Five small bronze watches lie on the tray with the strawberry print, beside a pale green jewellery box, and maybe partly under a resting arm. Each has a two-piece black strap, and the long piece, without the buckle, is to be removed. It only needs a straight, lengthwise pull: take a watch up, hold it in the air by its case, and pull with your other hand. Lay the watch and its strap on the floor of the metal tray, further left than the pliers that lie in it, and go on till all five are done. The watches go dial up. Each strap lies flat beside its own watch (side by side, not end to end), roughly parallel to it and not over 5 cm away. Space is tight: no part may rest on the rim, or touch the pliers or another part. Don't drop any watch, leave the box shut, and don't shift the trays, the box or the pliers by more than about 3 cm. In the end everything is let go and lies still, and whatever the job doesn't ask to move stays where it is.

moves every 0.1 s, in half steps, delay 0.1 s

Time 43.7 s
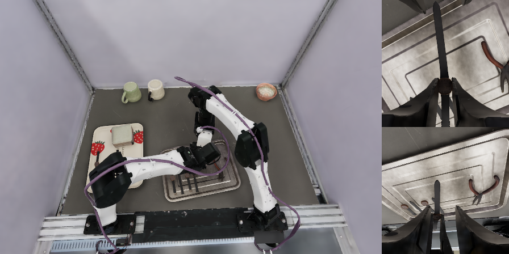C558 R517710364502600495599497487036 L514713345516575565596502474019

R483502481512498509500 L511464515512490495490
R474486495516498511500 L509462514510492494490
R474476503516498511500 L511462515510492494490
R478474505514498509500 L513462515510492494490
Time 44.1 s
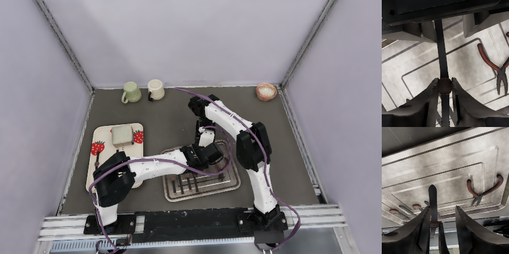C558 R517714361502600495599497487036 L513713345515575565597503475019

R484474501512498509500 L513466515510494492490
R486472499510498506500 L508478508508496496490
R488470497508498506500 L500492504
R486468499510496506500 L500494502
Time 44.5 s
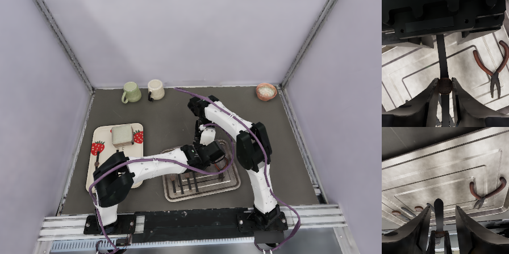C558 R516714361501600497599498487036 L515709347515571569597502477019

R488470499508498506500 L502496500
R492478502506498504500 L502496500
R496492502 L502496500
L502496500
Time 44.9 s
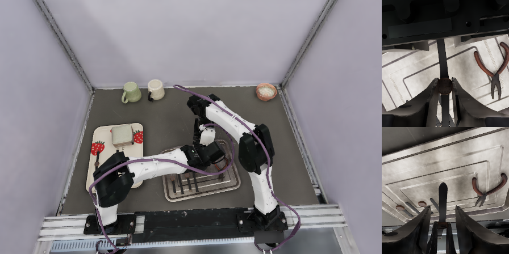C558 R515710361499600500599501488036 L515709347514571569597502478019

R500506502 L502496500
R500506502 L502496500
R500506502
R500506502
R500506502
R500506502
R500506500
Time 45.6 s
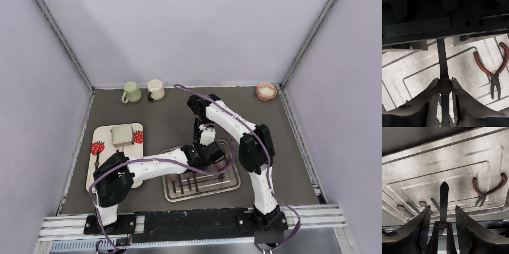C558 R515710361498600501599502488036 L515709347515571569597502478019

R502508500
R502508498
R502504498
hold
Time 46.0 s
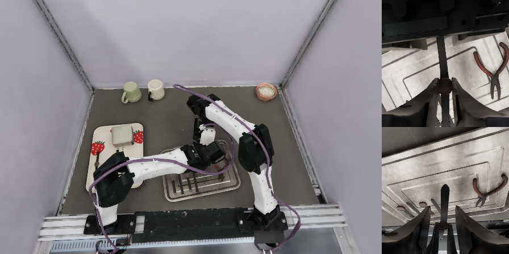C558 R515711361499600500599501488036 L515709347515571569597502478019

hold
hold
R504500498500500500464
R506500498500502500464
R506500498500502500477
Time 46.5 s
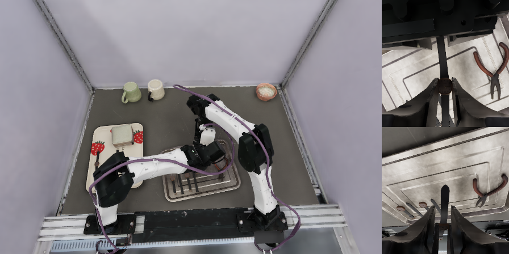C558 R515711361499600500599501488009 L515709347514571569597502478019

R504502498500502502492
R504500498500502502492
R504500498500502502492
R503496524508502502492 L499510470494504502490
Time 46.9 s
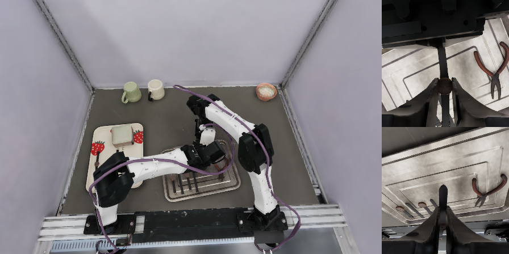C558 R515711361500600500599500488009 L515709346515572568597502477019

R502492552518504503492 L496520444492506504490
R501488576526504503492 L494530416488510507490
R499486604536506506492 L487542391481512511490
R498488634546508506492 L482556371475516515490
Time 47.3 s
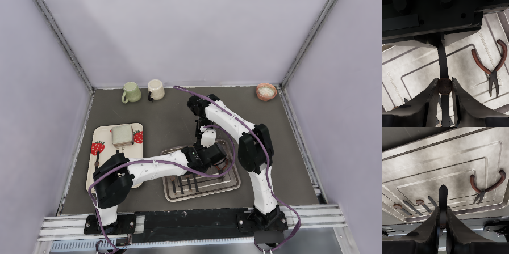C558 R516710359501600496599499488009 L516708344515569571597501478019

R497490668558510509492 L477572351467520521490
R495490698570510509492 L473584331461524524490
R496486730586512512492 L470594310453530530490
R496486734592514512492 L468590320451532530490
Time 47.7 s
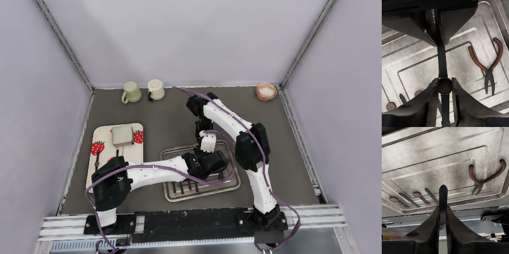C558 R515711365501600499599499488009 L516711334517572568597501475019

R502478672568510509492 L468570372463522524490
R503490564524498499492 L463540476485484511490
R494496510502486496492 L463530526500460506490
R499498486492484496492 L472528553508448502490
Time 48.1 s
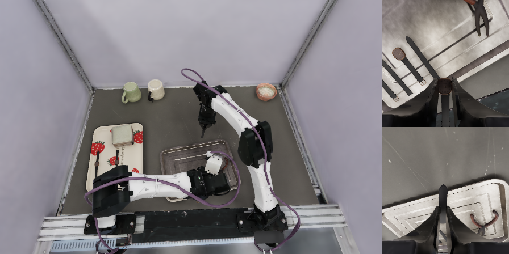C558 R518709384497597524598508481009 L516717318518581556594502467019

R508502462484482495492 L483528575514442503490
R515504443478480495492 L486534591518440503490
R517506431474478497492 L482542595520438503490
R519500429474478497492 L476548581522438505490
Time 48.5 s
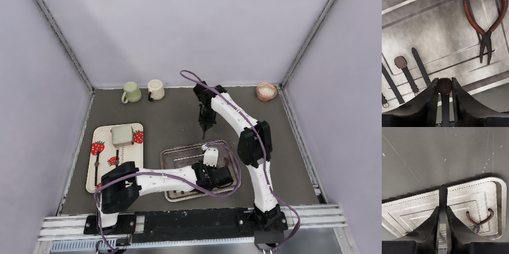C558 R520711380499599516599503487009 L519718329508577563600497492019

R517486435476480499492 L475550567522438503490
R512472448480480501492 L474550547518454507490
R510470456480480503492 L467550531512468511490
R505472468484484503492 L465540520507480512490
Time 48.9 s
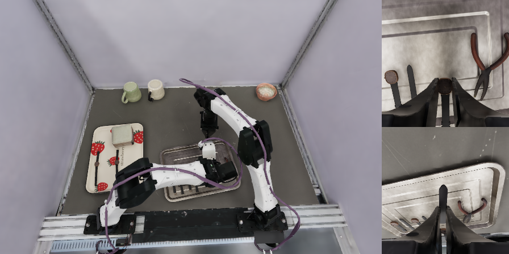C558 R522713372500600504600500494009 L520722336496573569599493513019

R503472480492488504492 L467530517507488512490
R498476492496492504492 L469526515505490514490
R498482494498494502492 L469526513505492516490
R500482496 L469528513505492516490
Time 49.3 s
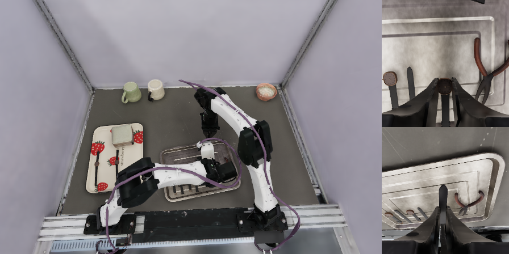C558 R522711370500600500600500497009 L519722336495572569598492516019

R498484498 L469528513505494516490
R498488498 L472526509503494514490
R498492498 L478518505502496510490
R500496498 L484508501500498506490
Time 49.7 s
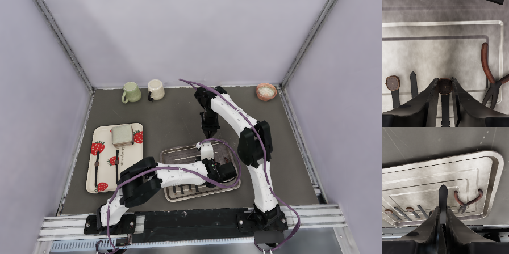C558 R522710370499600500600501498009 L517725338489570570598497518019

L490504500
L494504498
L496504496
L496504496
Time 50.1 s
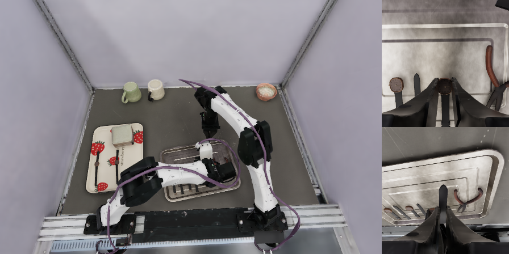C558 R522710370499600499600501499009 L516725338488570570598498519019

L496504496
L498504498
hold
hold
hold
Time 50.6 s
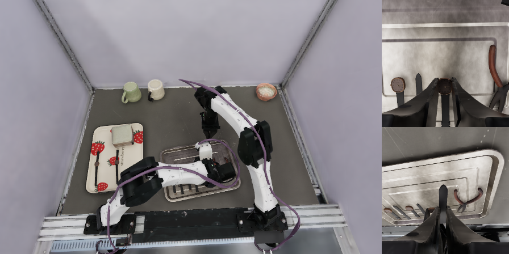C558 R522710370499600499600501499009 L515726338487570570598499519019

L500508498500500502490
L498516498500500504490
L498520498498500506504
L496522498498500506500
L498516498500500504514
L500508500500500502508
L502502500500500500505
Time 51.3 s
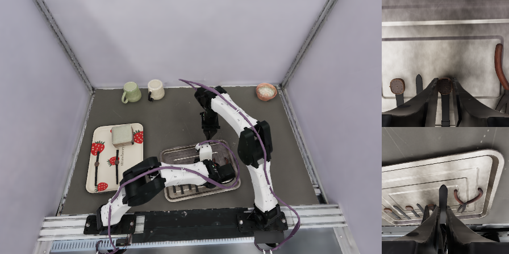C558 R522710370499600499600501499009 L515728338486570570598501519029

hold
L506484500502500496500
L510466502502500490500
L508442502502500490500
L506420502502500490500
L470394505492500490506
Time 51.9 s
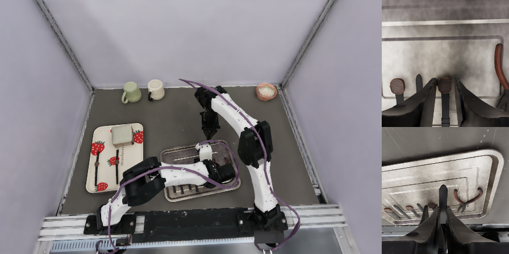C558 R522709370499600500600501499009 L514728337485570570598502519026

L439372511483502487506
R499504486500496502492 L395386515475502485505
R499508470502492502492 L359420510466506489500
R499514438502488502492 L344466499460510494500
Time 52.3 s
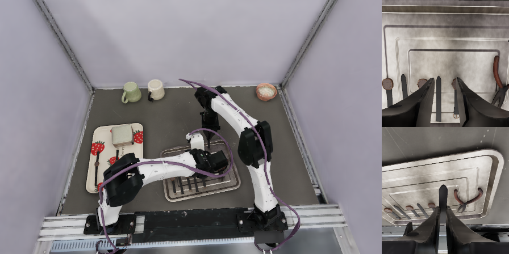C558 R523710369499600500600501499009 L500711342487575565597497523032

R494518416502484502492 L350494493456516494500
R486522401504482504492 L362502496458518490500
R482526399506480504492 L370500498461520486500
R482536401506482504492 L376494502463522482500
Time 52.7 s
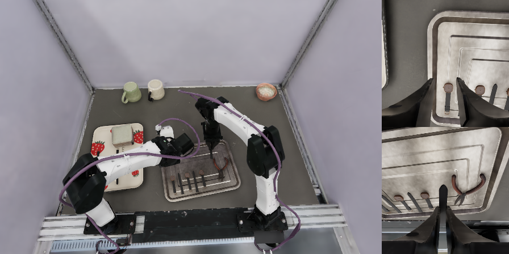C558 R524711353499600500600501507009 L470712343483587547597505526032

R482542403506484506492 L378494505465524480500
R484554415504486504492 L376496506465524480500
R485564423504488504492 L374498504465526482500
R484568447504490504492 L374498502465528482500
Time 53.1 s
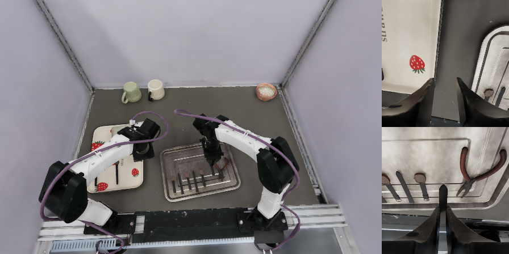C558 R524716337498600501599502516009 L445712347487594531596504527032

R486572463504490504492 L372498498465530482500
R485560483504494504492 L380508501465530482500
R486552493504496504492 L388516507467530481500
R488536499 L423538513469530481500
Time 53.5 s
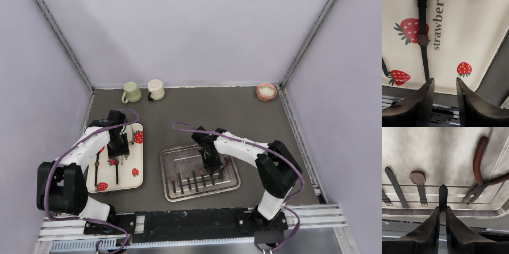C558 R523724332496600502598503520009 L420715346490599512597506524032

R492528498 L453556512471528481500
R494522494 L489556512483524483500
R498522490 L507548516495520484500
R501520488494498496492 L515522521507512486500
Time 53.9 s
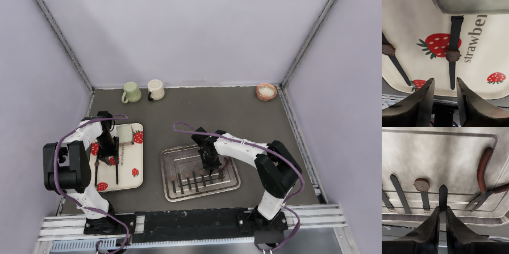C558 R522725333494600505598505520009 L413725345495600495599506515032

R503520486494498496492 L515508523511508486500
R503520486494498496492 L515506515507506486500
R503518488494500496492 L516504511505504486500
R500512494 L516504511505504488500
